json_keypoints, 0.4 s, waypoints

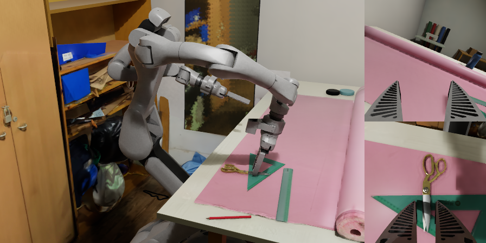R 304 -141 27, -26 -1 -96, -5 100 0, 45. L 223 256 188, 94 -1 -35, 11 -94 32, 119. Base. Camera 398 -1766 820, -23 91 -34, 97 24 0
{"right": {"points": [336.2, -139.7, 143.0, 306.1, -173.8, 27.2, 302.7, -108.6, 27.3]}, "left": {"points": [110.5, 257.3, 229.9, 230.9, 191.1, 210.6, 215.3, 321.8, 165.9]}, "base": [0.0, 0.0, 0.000]}

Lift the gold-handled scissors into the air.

{"right": {"points": [335.4, -139.7, 138.2, 305.2, -174.0, 22.4, 301.7, -108.4, 22.5]}, "left": {"points": [110.8, 257.1, 229.8, 231.1, 190.9, 210.6, 215.5, 321.7, 165.9]}, "base": [-0.2, 0.0, 0.000]}
